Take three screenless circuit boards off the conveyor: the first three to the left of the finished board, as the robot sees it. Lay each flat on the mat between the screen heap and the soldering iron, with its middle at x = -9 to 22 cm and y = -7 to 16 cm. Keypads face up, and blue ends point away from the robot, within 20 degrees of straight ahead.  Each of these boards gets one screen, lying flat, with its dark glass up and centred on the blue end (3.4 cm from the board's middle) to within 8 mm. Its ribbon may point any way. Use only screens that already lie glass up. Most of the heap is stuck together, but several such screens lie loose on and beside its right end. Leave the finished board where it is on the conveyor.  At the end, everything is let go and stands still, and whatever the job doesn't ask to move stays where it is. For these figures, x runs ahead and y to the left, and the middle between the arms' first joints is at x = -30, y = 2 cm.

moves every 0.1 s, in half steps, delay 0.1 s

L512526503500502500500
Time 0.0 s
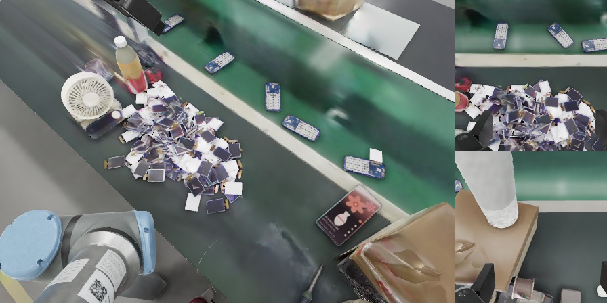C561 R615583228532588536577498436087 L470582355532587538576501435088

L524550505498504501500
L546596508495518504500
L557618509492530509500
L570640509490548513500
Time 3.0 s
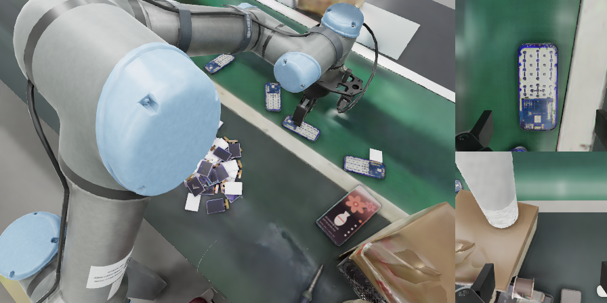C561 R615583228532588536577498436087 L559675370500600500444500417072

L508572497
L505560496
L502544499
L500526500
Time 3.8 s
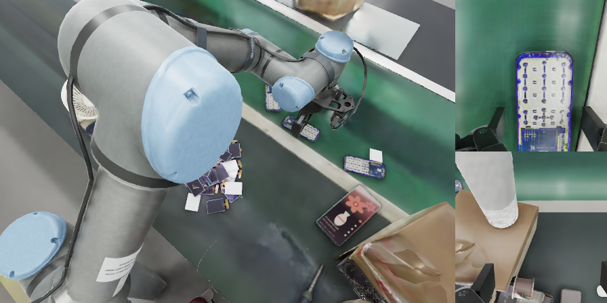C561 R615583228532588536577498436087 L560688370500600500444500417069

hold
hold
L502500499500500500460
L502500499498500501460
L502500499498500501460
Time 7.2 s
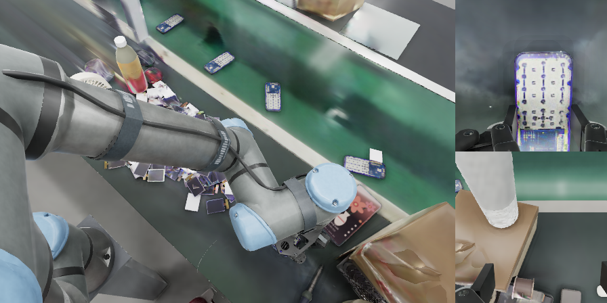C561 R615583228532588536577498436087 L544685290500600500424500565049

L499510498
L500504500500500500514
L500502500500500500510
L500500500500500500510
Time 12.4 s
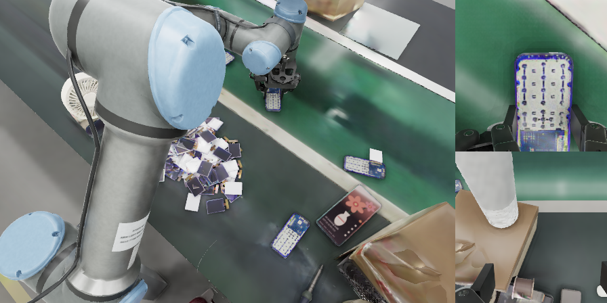C561 R615583228532588536577498436087 L541688400500600500400500505048

L500500500500500500460
L500474497500500500460
L500450497
L500430480500502500490
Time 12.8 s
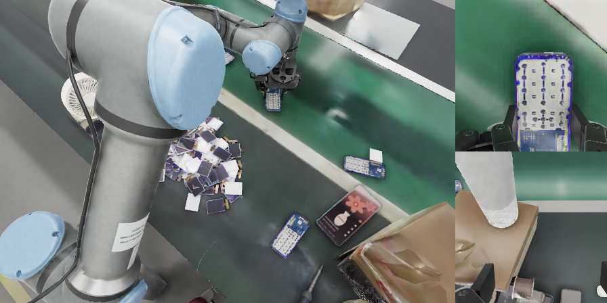C561 R615583228532588536577498436087 L541683400500600500400500505048

L500428467500504500490
L499444436500510500490
L498458418500516500490
L497480384500526500490
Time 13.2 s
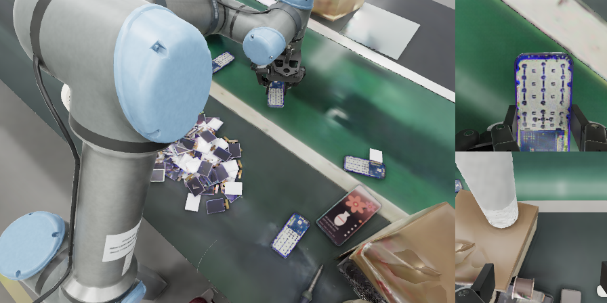C561 R615583228532588536577498436087 L541674388500600499401500512048

L497488364500532500490
L495496345500536500490
L496494340502536499490
L496496337502538499490
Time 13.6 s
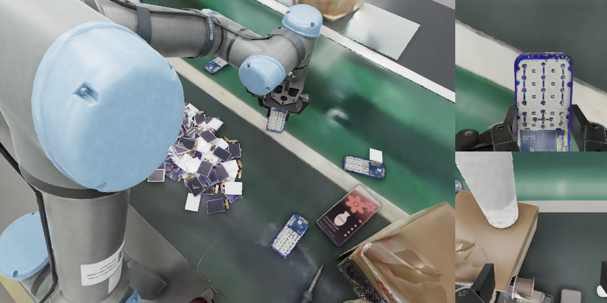C561 R615583228532588536577498436087 L540673363500600499405500531048

L496496337502538499490
L496496340500538500490
L495496338500538500490
L497502354500534500490
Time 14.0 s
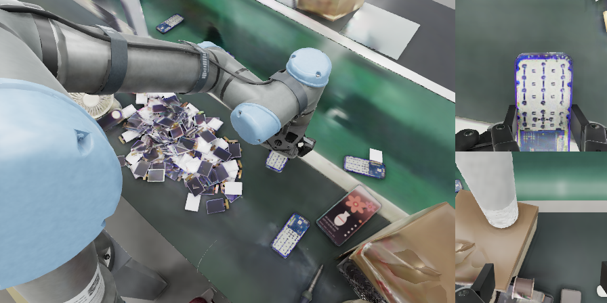C561 R615583228532588536577498436087 L539673333500600499415500553048

L497508371500528500490
L497526404500518500490
L496540422500510500490
L497554457
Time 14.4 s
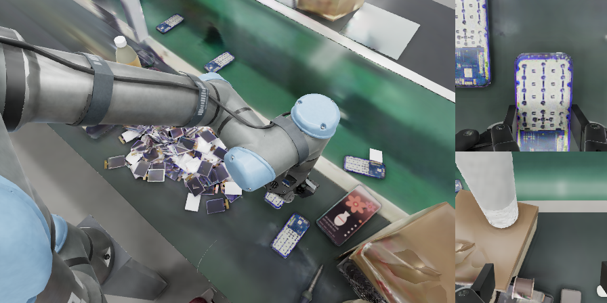C561 R615583228532588536577498436087 L539678312500600500424500564049

L498560474
L498548491
L498534494
L499516498
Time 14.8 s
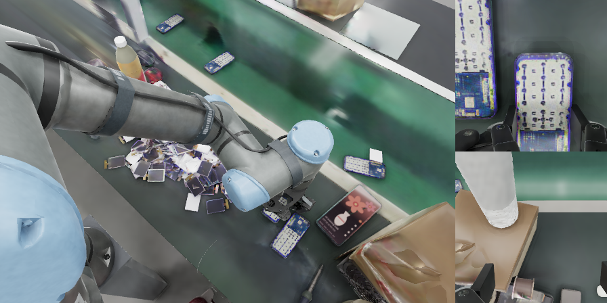C561 R615583228532588536577498436087 L539686310500600500424500565049

L499512498
L500504500500500500514
L499504498500500500510
L499500498500500500510
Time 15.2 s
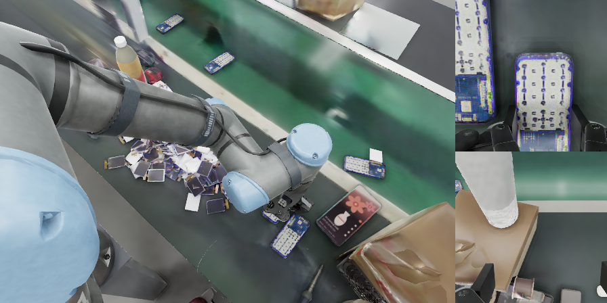C561 R615583228532588536577498436087 L539687310500600500424500565052

L499500498500500500506
hold
hold
hold
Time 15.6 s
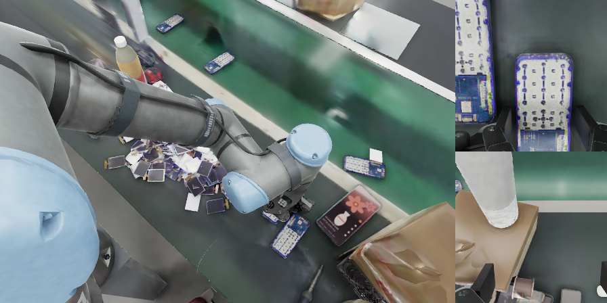C561 R615583228532588536577498436087 L539687310500600500424500565058

L498472501
L498444504
L495424524
L489426541
L479444574
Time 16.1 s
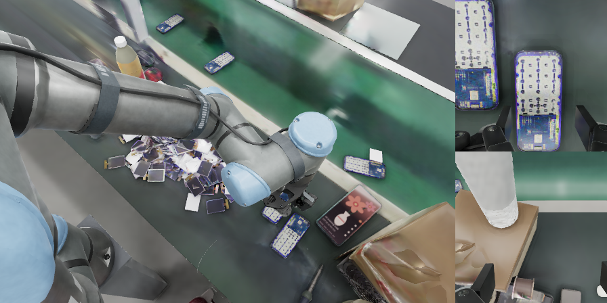C561 R615583228532588536577498436087 L537676313500600499424500565058

L472462595502502499500
L462484625500504500500
L457492638500506500500
L451500650500504500510
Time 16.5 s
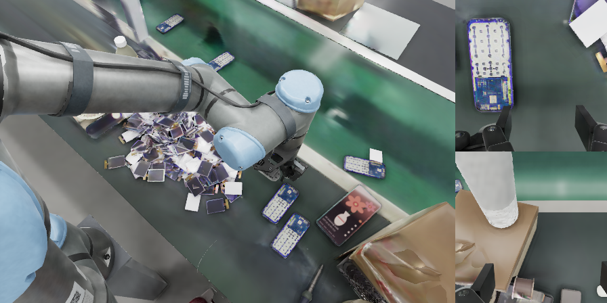C561 R615583228532588536577498436087 L530672337500600499425500567058

L451502650500504500510
L451502650500504500510
L451502650500506500500
L450502649
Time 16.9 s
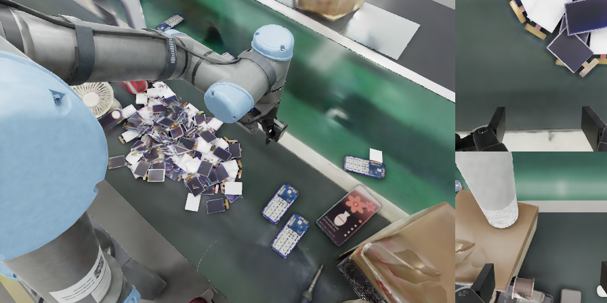C561 R615583228532588536577498436087 L522672361500600500427500568068

L451502650500504500500
L451502650500504500500
L450502649500506500500
L448502650
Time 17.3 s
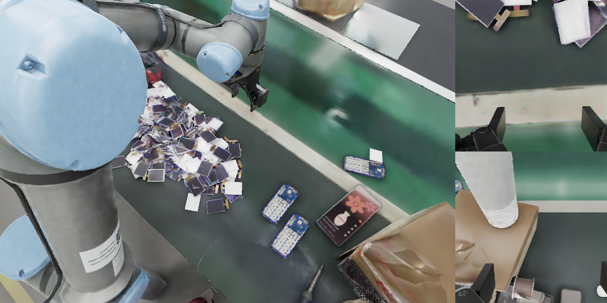C561 R615583228532588536577498436087 L512672391500600500429500571068

L448502650500504500500
L450504652500504500500
L450504649500506500500
L452504642
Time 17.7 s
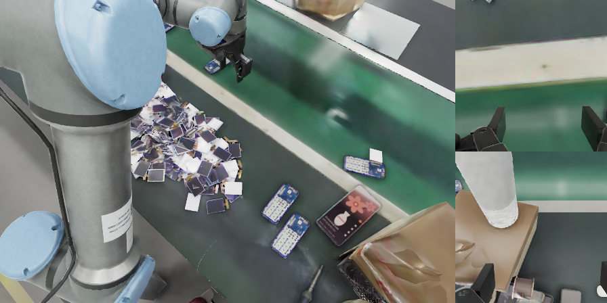C561 R615583228532588536577498436087 L504672419500600500432500573068

L454504634
L463502604
L471502580
L485502539
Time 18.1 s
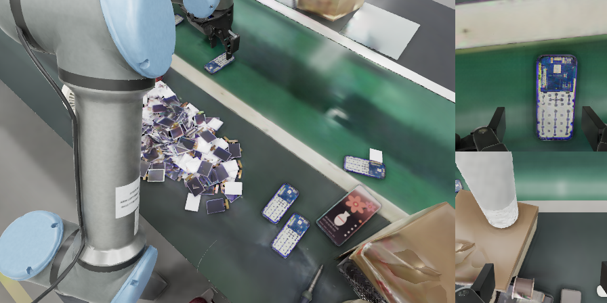C561 R615583228532588536577498436087 L498672435500600500432501573068

L492502519
hold
hold
L498522501
L497544500
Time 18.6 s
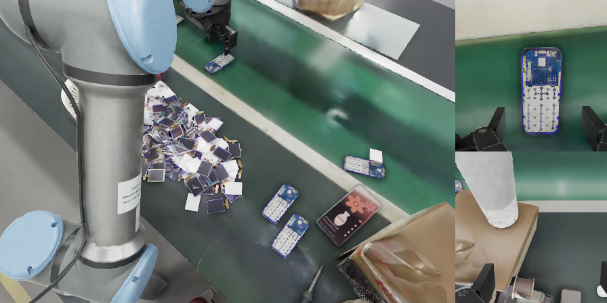C561 R615583228532588536577498436087 L497674438500600500432500573068

L499564498
L499566498
L499554498
L499540498
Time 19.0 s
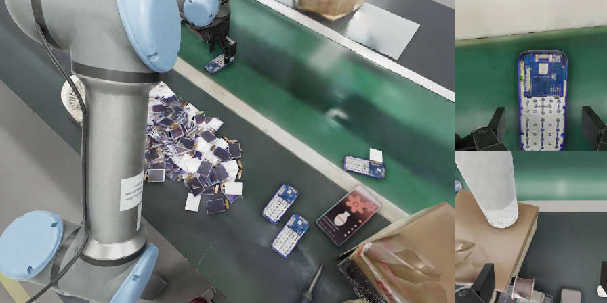C561 R615583228532588536577498436087 L497684438500600500432500573068

L500524500
L498520501
L500510500
L500504500
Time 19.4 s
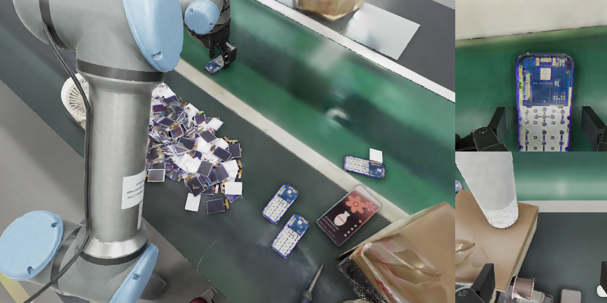C561 R615583228532588536577498436087 L497688438500600500432500573068

hold
hold
L500502500500502500460
L500502500500502500460
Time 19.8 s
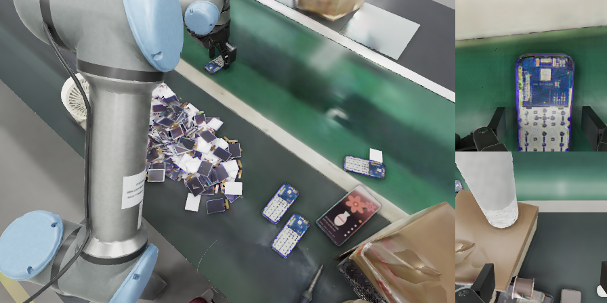C561 R615583228532588536577498436087 L497688438500600500432500573060

L500500500500500500460
L500500500500500500460
L500500500500500500460
L500500500500500500460
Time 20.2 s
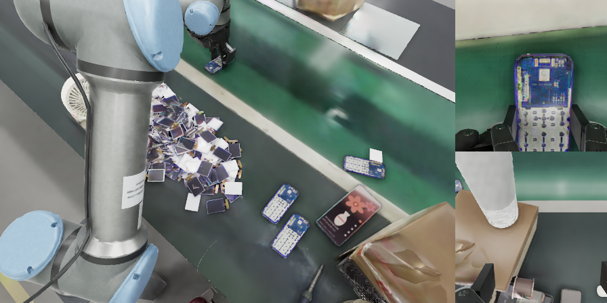C561 R615583228532588536577498436087 L497688438500600500432500574049

L500500500500500500460
hold
L499476498
L500450497
